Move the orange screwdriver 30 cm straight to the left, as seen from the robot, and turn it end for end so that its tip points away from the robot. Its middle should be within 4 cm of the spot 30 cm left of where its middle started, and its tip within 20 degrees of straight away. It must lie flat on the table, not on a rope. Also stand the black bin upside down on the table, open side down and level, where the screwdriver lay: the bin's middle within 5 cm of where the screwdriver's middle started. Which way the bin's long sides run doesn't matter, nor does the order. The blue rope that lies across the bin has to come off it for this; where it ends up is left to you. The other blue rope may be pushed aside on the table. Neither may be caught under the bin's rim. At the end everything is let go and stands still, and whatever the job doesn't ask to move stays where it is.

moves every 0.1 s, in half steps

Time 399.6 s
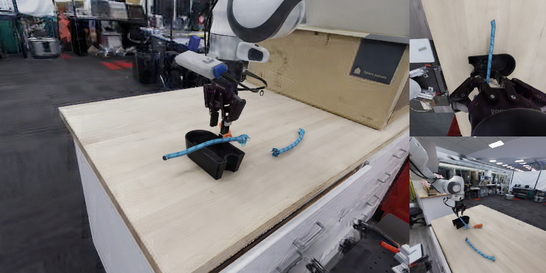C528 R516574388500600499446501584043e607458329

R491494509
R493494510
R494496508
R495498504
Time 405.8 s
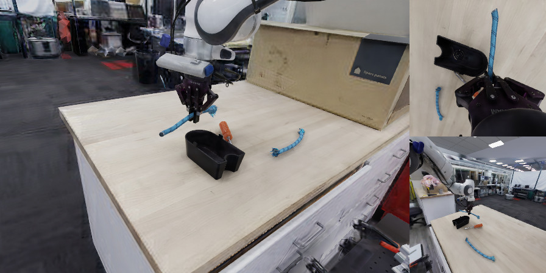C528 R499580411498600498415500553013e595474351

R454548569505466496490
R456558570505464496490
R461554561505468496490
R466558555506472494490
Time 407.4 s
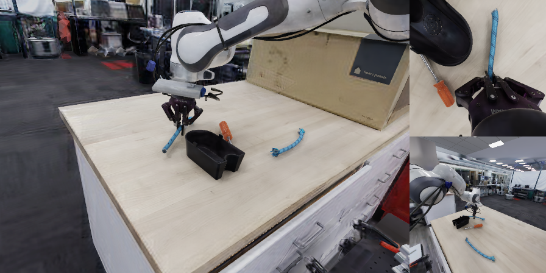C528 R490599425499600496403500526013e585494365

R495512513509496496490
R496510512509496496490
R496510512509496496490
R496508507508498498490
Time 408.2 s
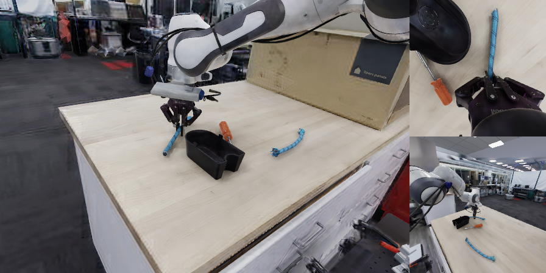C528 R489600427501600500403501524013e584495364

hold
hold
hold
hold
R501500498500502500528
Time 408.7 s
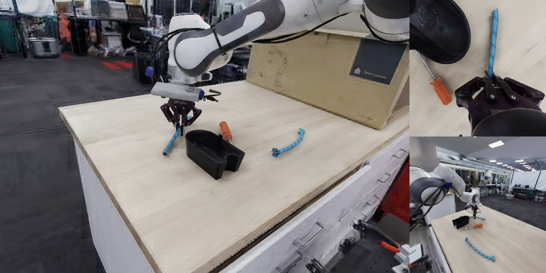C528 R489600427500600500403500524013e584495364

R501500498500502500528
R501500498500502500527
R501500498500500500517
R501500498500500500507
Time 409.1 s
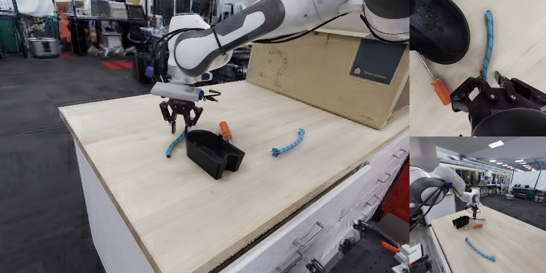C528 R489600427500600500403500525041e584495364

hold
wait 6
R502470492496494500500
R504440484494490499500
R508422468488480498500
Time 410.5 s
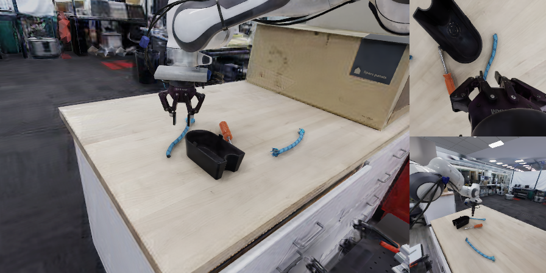C528 R491588419505599491400505505041e586491362

R523450415464450492500
R523458410464450492500
R523462410464450490500
R525468411464450490500
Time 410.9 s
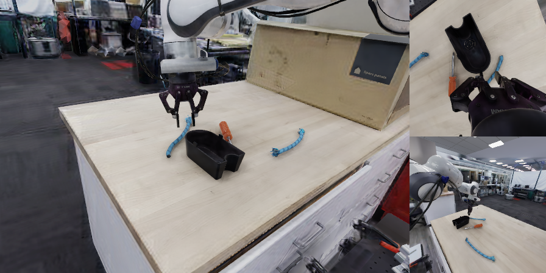C528 R495583407515597480403511480041e586490362

R525474411465450488500
R521480414468454488500
R516486423470460489500
R512490434473466490500
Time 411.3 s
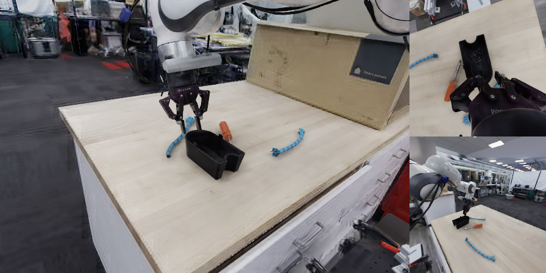C528 R499581395528592473410515458041e584490360

R506492455480476496500
R504492466482478495500
R506492472484480496500
R506492472485482494500
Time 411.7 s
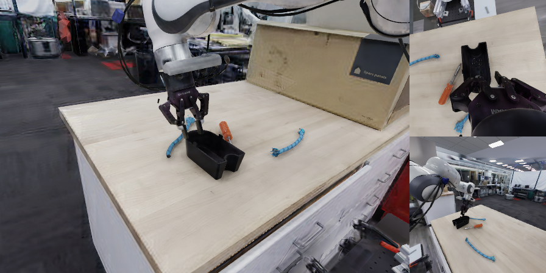C528 R501582390533590471415515449041e582491360

R505492473487484495500
R504492475487484495500
R503492477487484495500
R504492480488484496500
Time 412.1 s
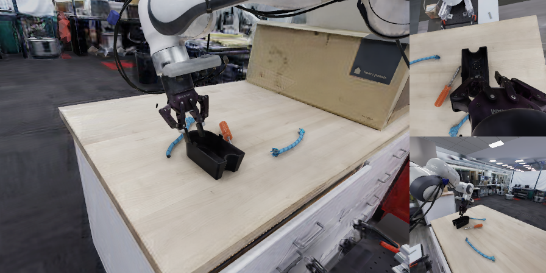C528 R502582387537588470419515444041e581492359

R502492483490486497500
R501492489492488498500
R501490494492490498500
R502490496494492499500
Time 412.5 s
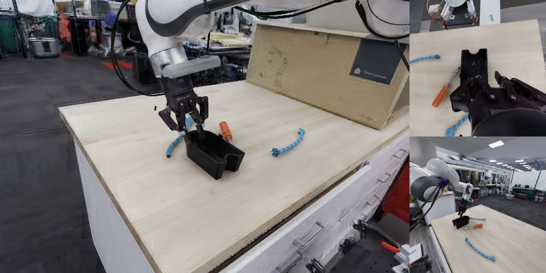C528 R502582385539587470421515441041e580492359

R499490497494494499500
R498490499494494499500
R498492499494496499500
R496496500
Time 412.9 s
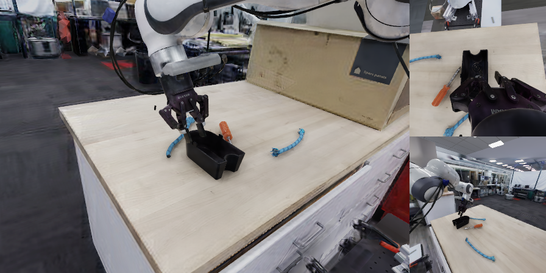C528 R503581385540586469422514439041e580493359

R496498500
hold
hold
hold
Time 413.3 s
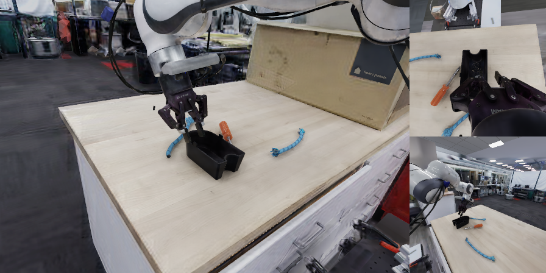C528 R502581385540586468422514438041e579494359

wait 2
R512518490
R521538482
R528554477
R533562477
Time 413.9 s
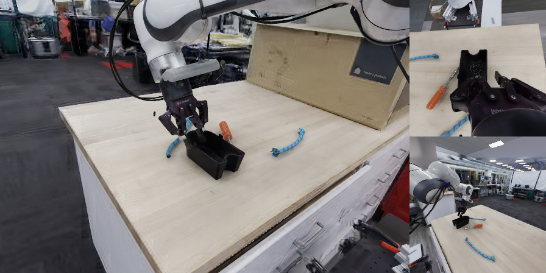C528 R503585383541585468423514437041e579494359

R536560479
R538554479
R531536485505504503500
R525516491505504503500
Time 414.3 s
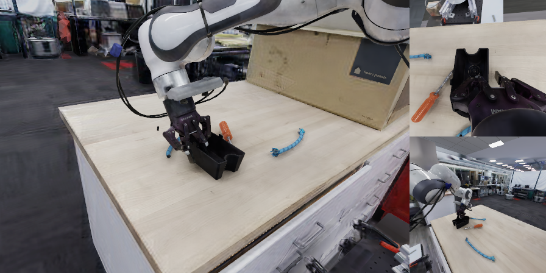C528 R506594381541585467423513437041e581494361

R521502495506504501500
R517494498506504501460
R514494499506504501460
R513496498506504501464
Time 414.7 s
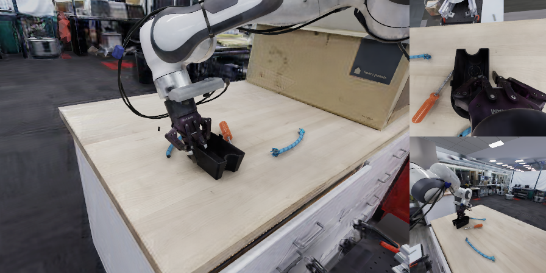C528 R506594381541585467423513438021e582493360

R516498495504504500474
R516502491503502499484
R513506489501502498495
R507506488
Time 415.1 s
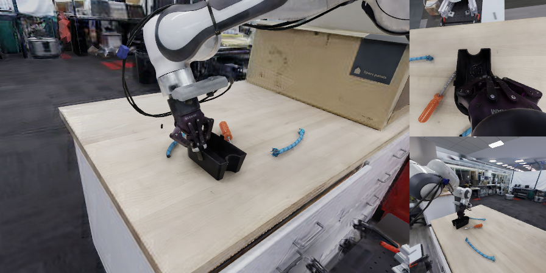C528 R508593381540586469422514439004e584490360

R503506490
R501506494
R497506496
R497506496
R496506498
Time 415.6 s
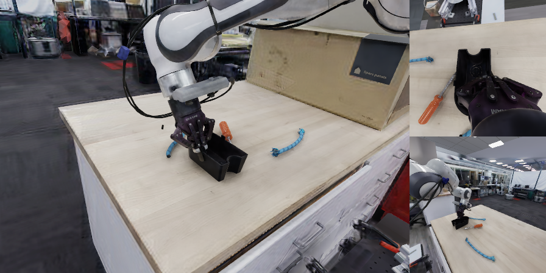C528 R509593381540586469422515439004e584489359

R496506498
R496476498
R496446498
R497446501
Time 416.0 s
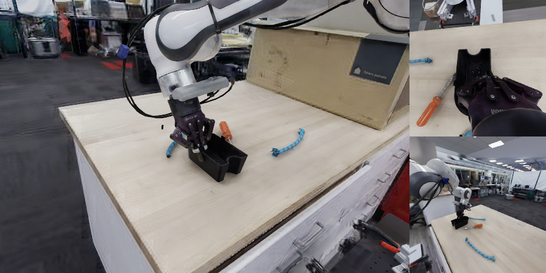C528 R508592379539586468421513440004e584489359

R500448504
R501456507
R501466507
R501470507
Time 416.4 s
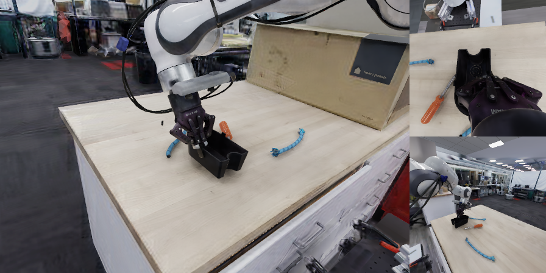C528 R508589379539586468421514440004e584488358

R501472507
R499474506
R497480505
R496490503
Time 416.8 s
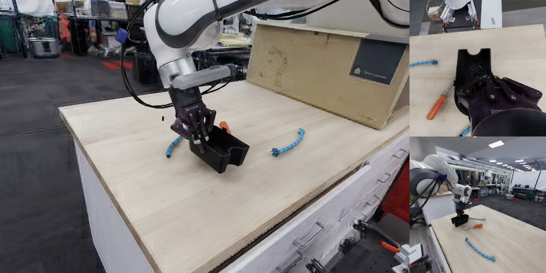C528 R508586380540586468421514440004e585487358

hold
hold
R502506501
R501506503
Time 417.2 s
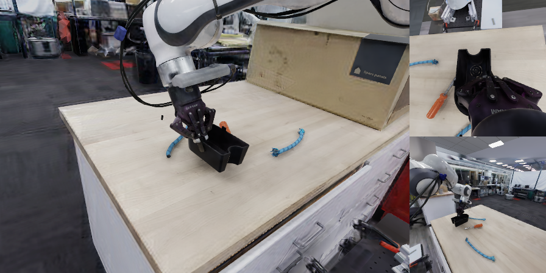C528 R508586380540586468422514439004e584487358

R501506503
R501506503
R501506503
R501506503
R501504503
R501504503
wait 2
R500500504
hold
R499496502511508508496
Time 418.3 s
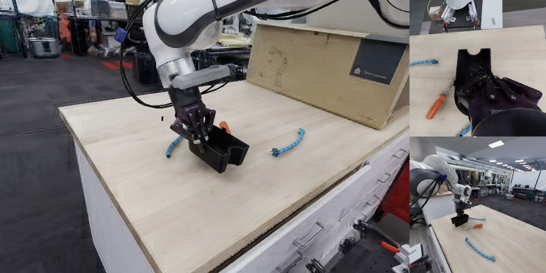C528 R508586380540586468422514439004e585487358

R499494497521516516496
R501488494532524521496
R513480484538528522496
R519472476541530522496
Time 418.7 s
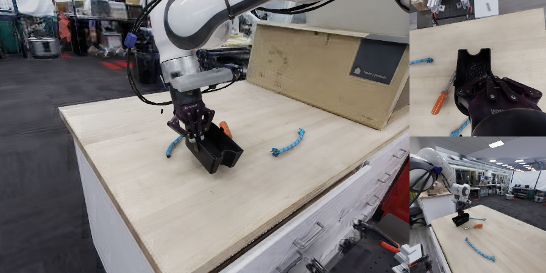C528 R505587382528593477415513448004e589480354

R527470471541532522496
R529470470542532520496
R531474471543534521496
R530476473544534519496
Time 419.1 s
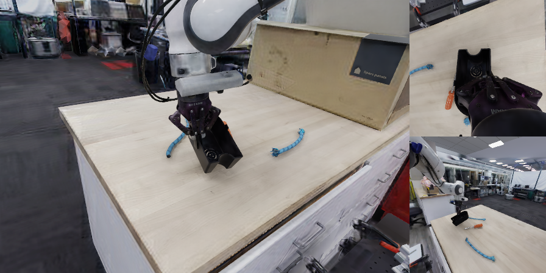C528 R504583380516599493408512463004e596469344

R532476478545532517496
R531476485548532516496
R526476485548530516496
R524478485549530515496
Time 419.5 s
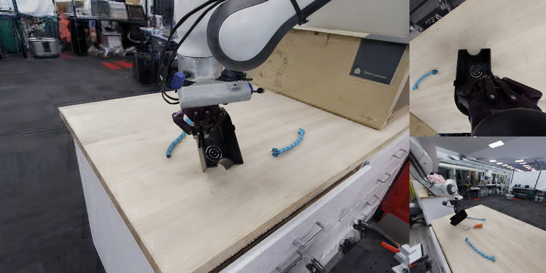C528 R505581378509599513403511479004e600462334

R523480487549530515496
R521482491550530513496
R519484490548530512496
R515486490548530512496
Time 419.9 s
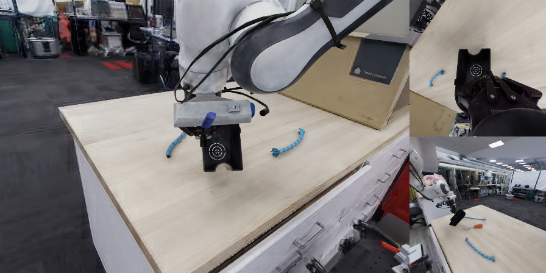C528 R507579377508593536401510496002e601459327

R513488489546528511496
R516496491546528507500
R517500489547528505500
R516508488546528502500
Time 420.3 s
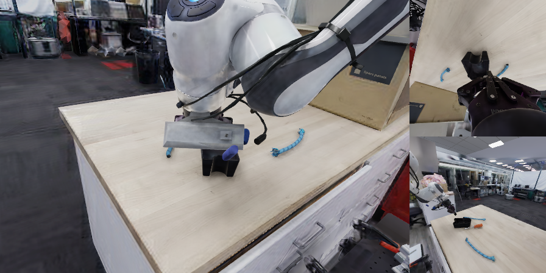C528 R507577376511583554401507509000e600459323

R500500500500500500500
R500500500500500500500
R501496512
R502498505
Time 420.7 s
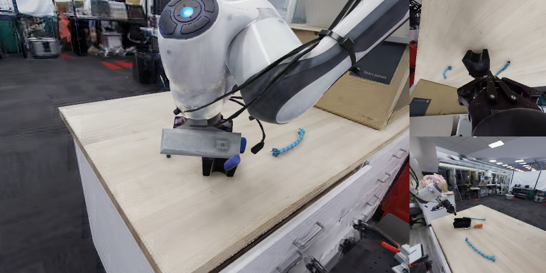C528 R508577377513579561401507513000e599460323

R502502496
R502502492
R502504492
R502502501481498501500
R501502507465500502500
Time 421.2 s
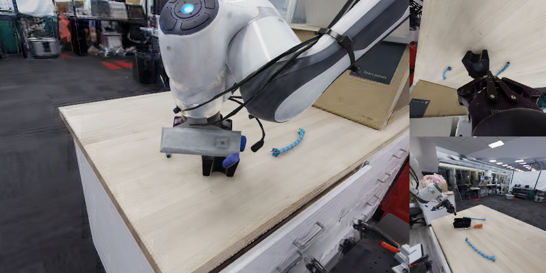C528 R508577376513581557401507512000e599460324

R500498521456500502518
R497496530452500501518
R493498530451500503536
R490502527449500502527
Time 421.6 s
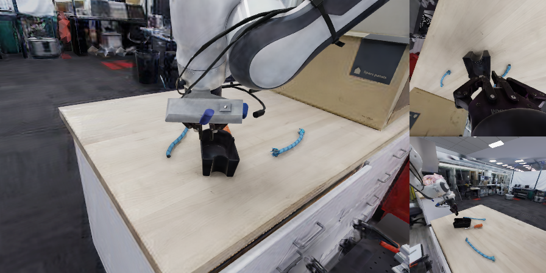C528 R508576381513592536401509510027e601460327

R488508523449498502518
R483516523447498501508
R485520524446498499500
R484522521446500496500
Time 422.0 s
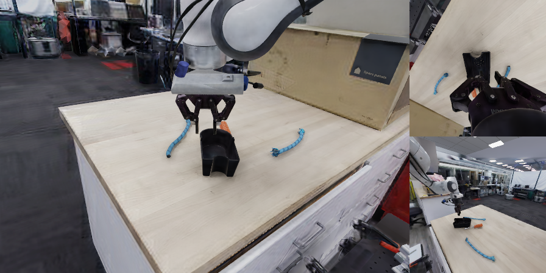C528 R508576386511599513401510507040e601462333

R483522520443500497500
R479522518443498497500
R479522518442498499500
R478520516445498498500
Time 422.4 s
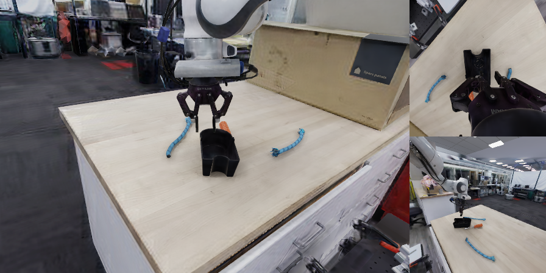C528 R508577391512599489401512502040e598468344

R478516507455500499500
R478514502458500498500
R480512499460500499500
R482510500460500499500
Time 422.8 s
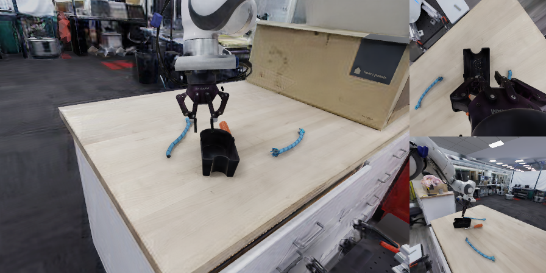C528 R507579393513595472401513499040e596475354

R485510503458500498500
R486512504456500497500
R485512503458500498500
R484510500469500499500
